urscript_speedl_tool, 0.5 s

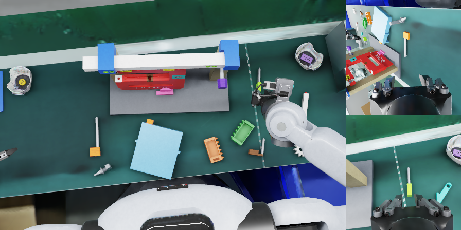R 272 1216 281, 1 89 46, 100 2 -7, 26. L -442 1095 84, 66 56 49, -61 79 -7, 56. Camera 1273, 0 99 17, 100 0 0

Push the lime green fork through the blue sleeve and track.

speedl(in_tool([0.001, 0.004, 0.019, -0.03, 0.01, -0.02]), a=5) # right
rq_move(182) # right
speedl(in_tool([0.000, 0.000, 0.000, 0.00, 0.00, 0.00]), a=5) # left
rq_move(94) # left
